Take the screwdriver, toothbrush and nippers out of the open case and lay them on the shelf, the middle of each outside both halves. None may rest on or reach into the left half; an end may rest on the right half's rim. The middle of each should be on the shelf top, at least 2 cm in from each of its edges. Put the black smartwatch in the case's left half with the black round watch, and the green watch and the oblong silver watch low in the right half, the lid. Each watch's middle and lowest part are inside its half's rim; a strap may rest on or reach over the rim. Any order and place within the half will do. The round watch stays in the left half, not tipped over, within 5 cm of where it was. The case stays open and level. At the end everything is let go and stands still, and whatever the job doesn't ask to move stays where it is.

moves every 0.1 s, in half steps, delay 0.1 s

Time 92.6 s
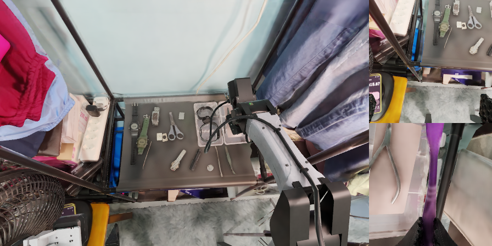C565 R552664333532588535588458524011 L455611250491573568599500513094

R500504500
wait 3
R478494500498504502500
R458486502497506506500
R431482506499508510500
R417482513501510510500
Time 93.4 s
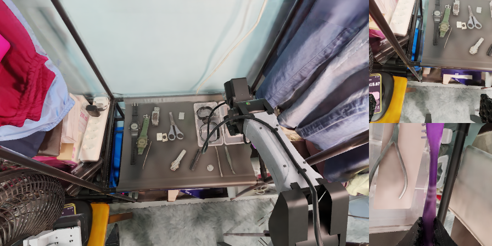C565 R548662331531589534588460524011 L455611250491573568599500513094

R419494509497512512500
R417508503493514511500
R418512501493516511500
R418512501493516513500
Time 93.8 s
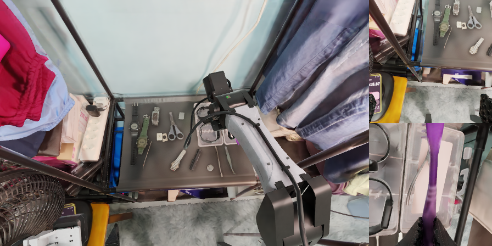C565 R535659333528590534591464521011 L455611250491573568599500513094

R414512500493516513500
R411510502493516513500
R416512501493516513500
R414522498491516515500
